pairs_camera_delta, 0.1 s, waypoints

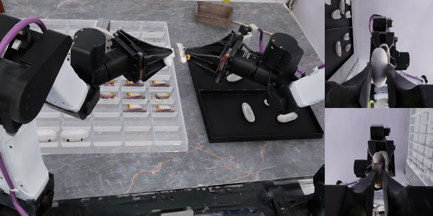R 64 -123 793, -89 -42 18, -15 64 75, 12. L 3 -116 784, 73 -42 53, 17 -64 -75, 22. Camera 713, 16 -62 -77

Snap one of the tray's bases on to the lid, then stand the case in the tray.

R: position x=+0 y=+5 z=+4 rotation rx=-0.2 ry=+1.3 rz=+1.5 grip=-12 | L: position x=+6 y=+2 z=+3 rotation rx=+0.5 ry=+0.0 rz=-0.5 grip=-22
